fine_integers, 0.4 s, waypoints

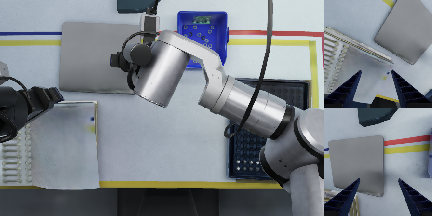R 425 56 74, 28 26 -92, -6 -96 -29, 90. L 306 266 139, 13 -8 -99, 50 -86 13, 71. Camera 288 -23 848, 2 2 -100, 0 -100 -2
42501,5558,7436,-28297,1475,-3864,9032,30621,26572,13921,29193,7948,1583,7092

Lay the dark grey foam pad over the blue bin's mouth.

43021,6714,7627,-27980,1543,-3820,8966,35687,26236,11863,29190,4983,2378,8037
